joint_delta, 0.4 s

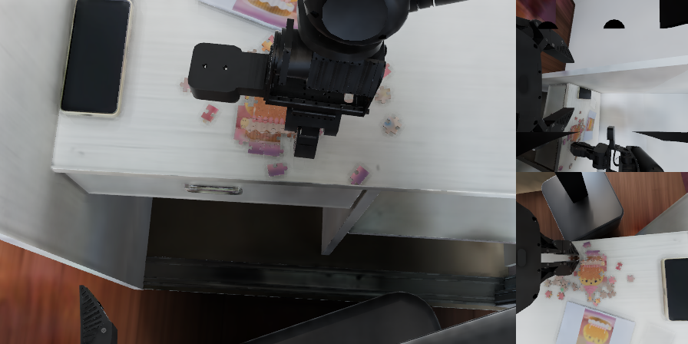R joints -89 -31 107 -101 -108 68 -22, 363 -96 32, -1 0 -100, 91 -41 0, 14. L joints 71 9 11 -143 10 -9 -8, 267 234 157, 95 -15 -26, -16 -99 -2, 108. Camera 149 33 797, 24 -7 -97, -30 -95 0

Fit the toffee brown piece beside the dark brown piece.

R504522501524517498518497
